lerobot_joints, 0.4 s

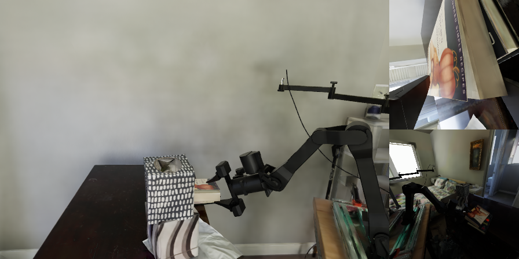R joints -12 112 52 33 -5 87, 499 -85 61, 88 -9 -46, -46 5 -89, 75. Camera 294 674 506, 34 -90 -26, -93 -37 5
{"j1.pos": -11.5, "j2.pos": 112.4, "j3.pos": 51.7, "j4.pos": 32.9, "j5.pos": -5.3, "j6.pos": 87.5, "grip.pos": 87}

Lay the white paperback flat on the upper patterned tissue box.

{"j1.pos": -12.0, "j2.pos": 112.9, "j3.pos": 43.8, "j4.pos": 53.5, "j5.pos": -6.3, "j6.pos": 89.2, "grip.pos": 46}
